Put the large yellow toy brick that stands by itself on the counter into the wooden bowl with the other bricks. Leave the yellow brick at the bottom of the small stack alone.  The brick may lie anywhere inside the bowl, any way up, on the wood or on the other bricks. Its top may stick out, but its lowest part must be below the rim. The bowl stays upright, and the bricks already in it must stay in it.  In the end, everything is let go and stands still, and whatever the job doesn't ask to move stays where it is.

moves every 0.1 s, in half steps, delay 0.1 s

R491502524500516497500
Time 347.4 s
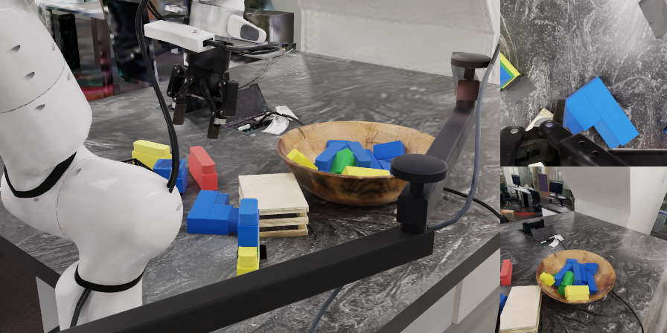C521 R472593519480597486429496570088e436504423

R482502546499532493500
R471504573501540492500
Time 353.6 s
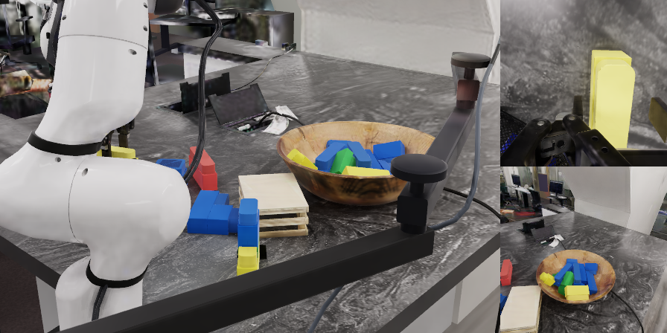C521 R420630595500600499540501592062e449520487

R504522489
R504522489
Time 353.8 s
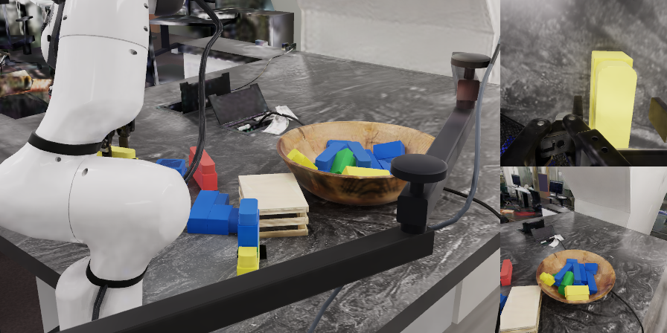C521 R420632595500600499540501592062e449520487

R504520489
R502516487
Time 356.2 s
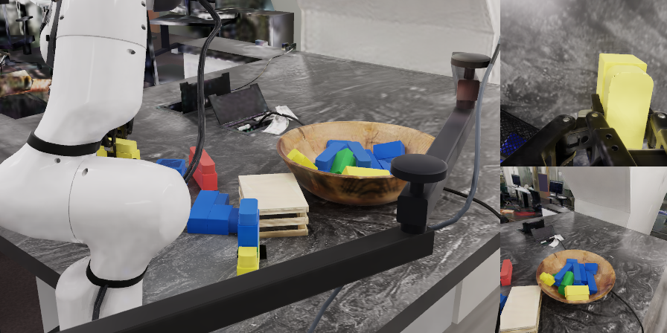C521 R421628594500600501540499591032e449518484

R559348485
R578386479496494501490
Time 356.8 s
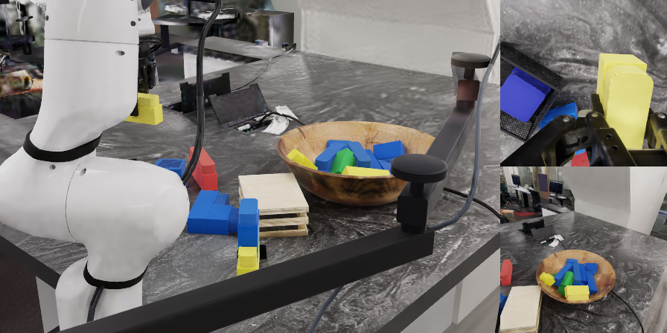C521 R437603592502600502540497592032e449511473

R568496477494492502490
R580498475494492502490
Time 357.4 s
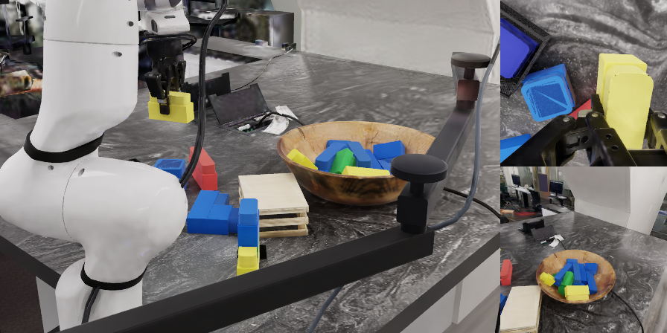C521 R454602590502600501538498592032e452510471

R565498477495494504490
R567500476497494503490
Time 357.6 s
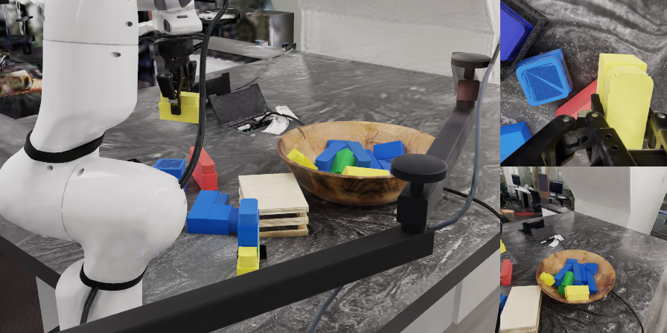C521 R460602589502600501538498593032e453510470

R570500476497492503490
R580500475497492503490
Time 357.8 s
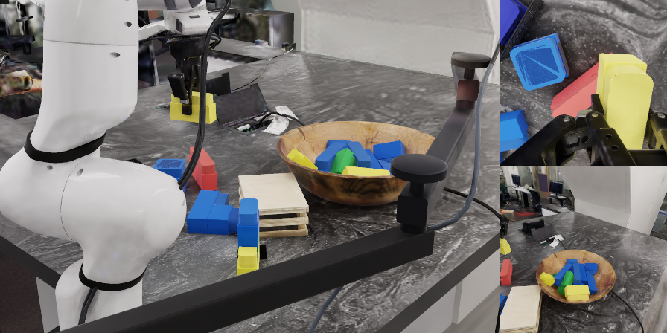C521 R466602588502600501537499593032e454510470

R564500479497494503490
R568500480498494504490
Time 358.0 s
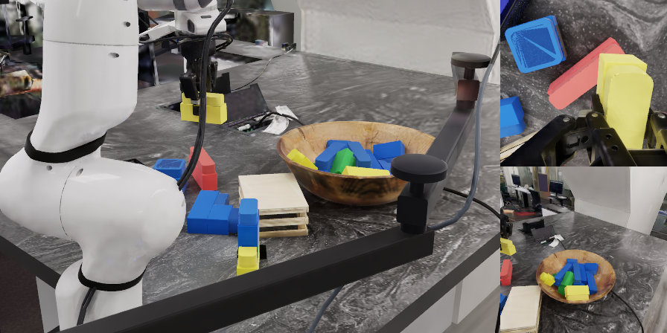C521 R472602586502600501536499593032e455510469

R568500480497492505490
R578500479498492504490
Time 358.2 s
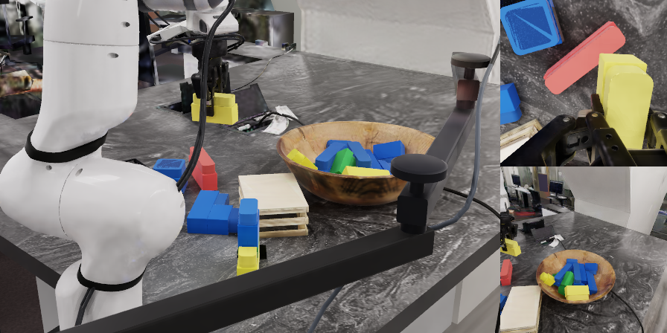C521 R478602585502600501536499593032e456510469

R563500484498494504490
R568500486498494504490
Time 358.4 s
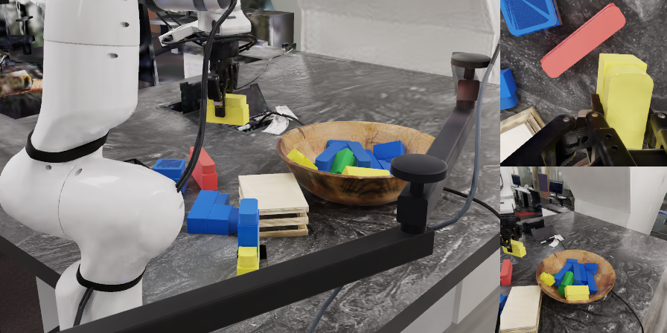C521 R484602584502600500535499594032e457510468

R569498487498492504490
R579498489498492504490
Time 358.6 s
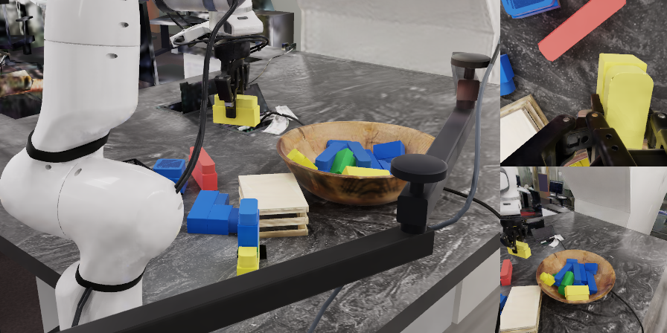C521 R489602582502600500535499594032e458510468

R564498494498492504490
R570500497498494504490
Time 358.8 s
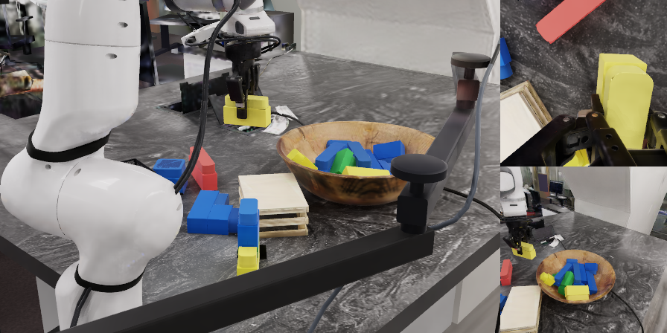C521 R495602581502600500534499594032e459510468

R572502500498492504490
R582504500497492505490
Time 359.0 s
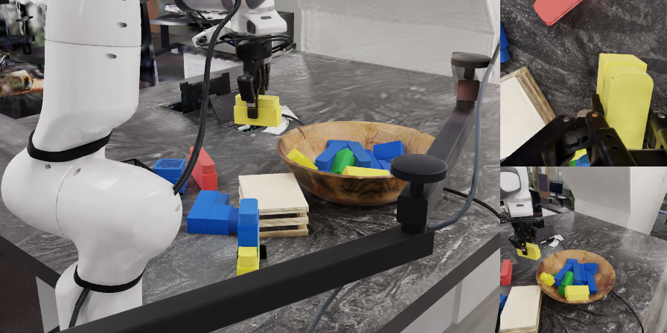C521 R501602579503600501534499594032e460510467

R568506504497492505490
R572508503497494505490
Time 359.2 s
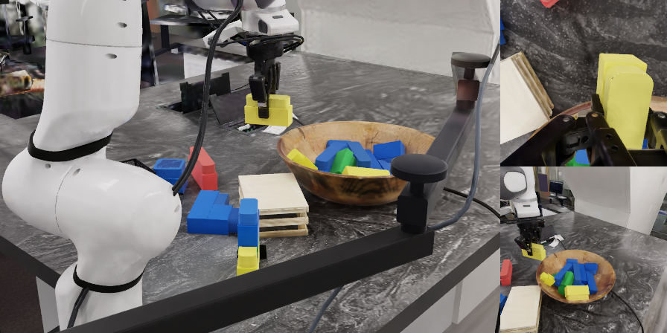C521 R507601578503600501533498594032e462510467

R575508503495494507490
R584506501495492507490
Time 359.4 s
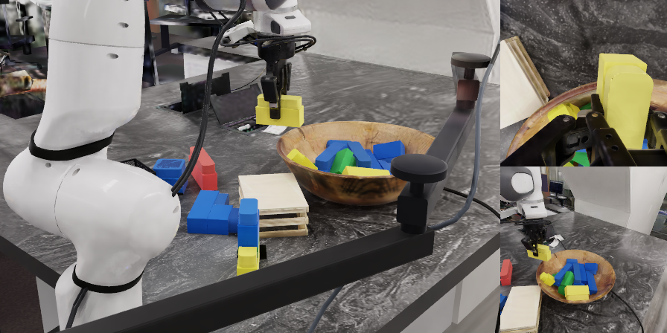C521 R512602577503600501533498595032e463511468

R569506503495492507490
R574506502497492508490
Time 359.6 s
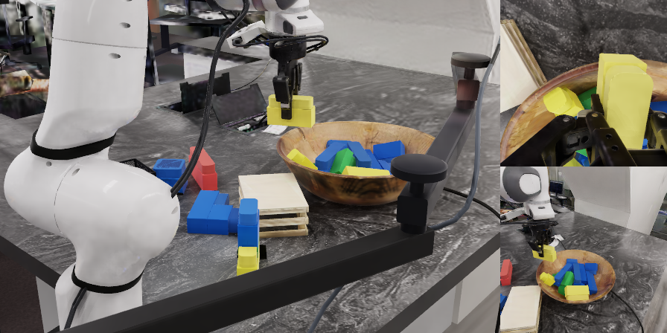C521 R518601576504600501532498595032e465511469

R576508502497492508490
R585508500495492507490
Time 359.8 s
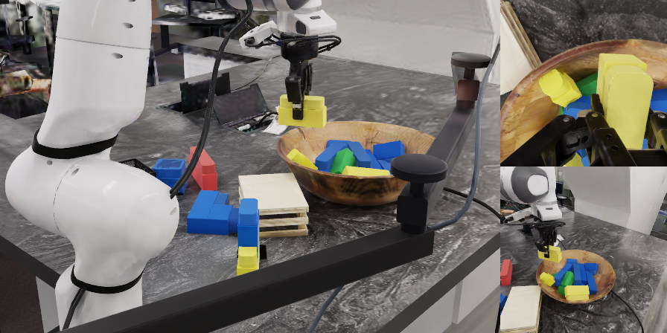C521 R524601576503600501531498595032e467512470

R569508503495494507490
R572508503495494507490
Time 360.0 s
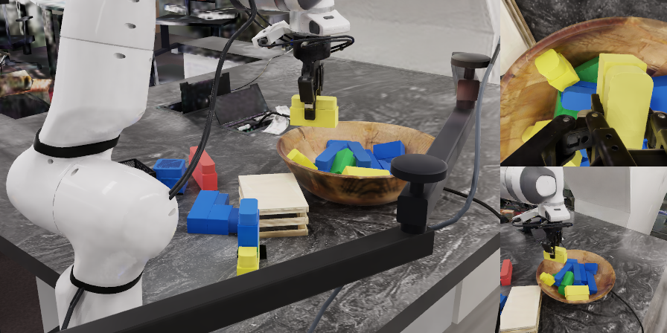C521 R530601575503600501530498595032e469513471

R576508505495492507490
R586508501498492507490
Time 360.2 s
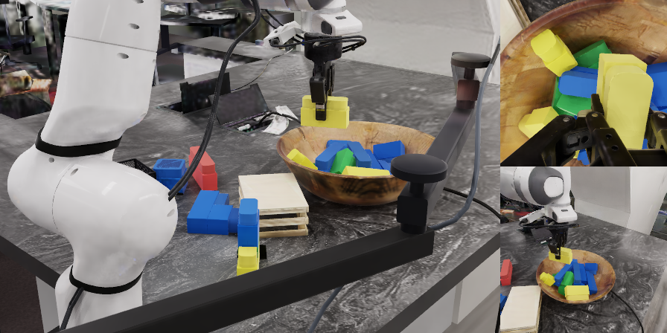C521 R535601574503600501530498595032e471515472

R572510503498492507490
R576510502497494508490
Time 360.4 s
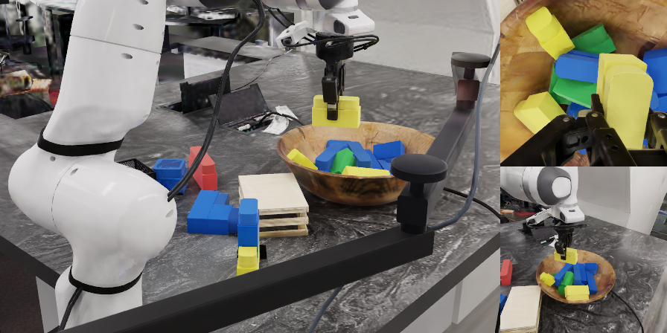C521 R542601573503600501529498596032e474516473

R579510502495492507490
R589510501495492507490
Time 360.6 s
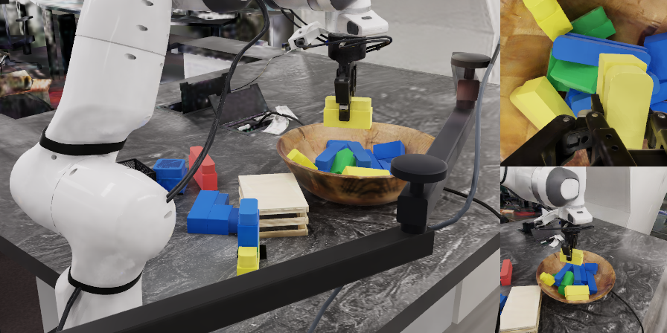C521 R547601572503600501529498596032e476518474

R573510505498492507490
R578516504498494507490
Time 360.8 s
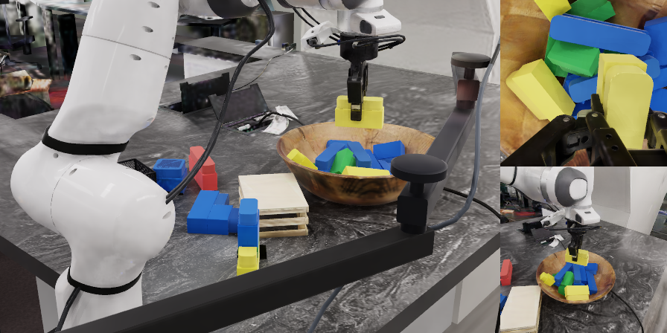C521 R553601571503600500528499596032e479520475

R579518502498494507490
R586520501497492508490
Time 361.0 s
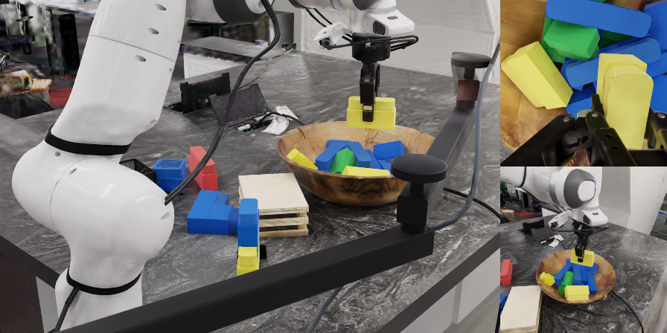C521 R559601570503600501528498596032e482522476

R572518503497492508490
R562530507498492507490
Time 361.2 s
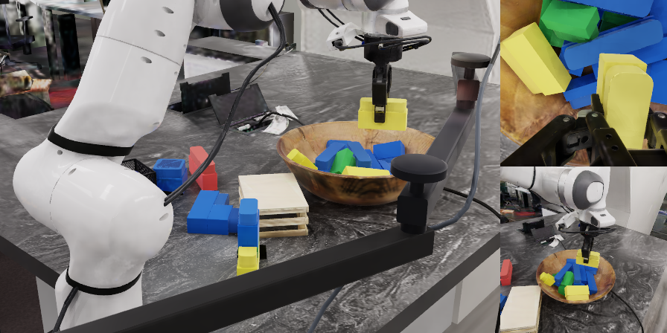C521 R565602569503600500527499596032e485525478

R550538509498494507490
R539544508498494507490
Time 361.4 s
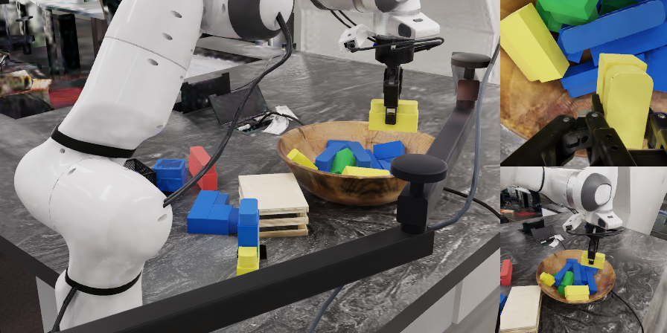C521 R570603569503600500526499596032e487528479

R534542508498494507490
R527536506498494507490
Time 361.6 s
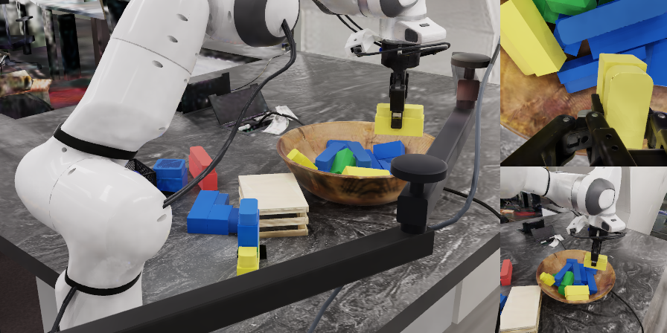C521 R572605569503600500526499597032e489530480

R519532507498494507490
R512530505498494507490
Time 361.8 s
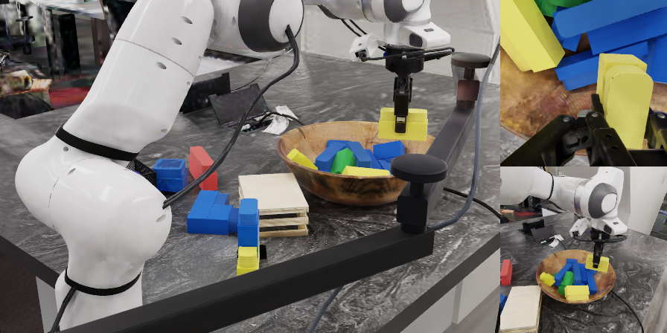C521 R574607569503600500525499597032e491532481

R508530506500494506490
R505532506500496506490
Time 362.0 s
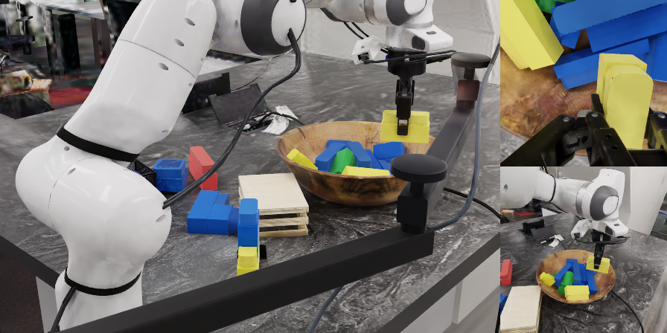C521 R575608569503600500525499597032e491533481

R505532506500496506490
R505530506498496504490
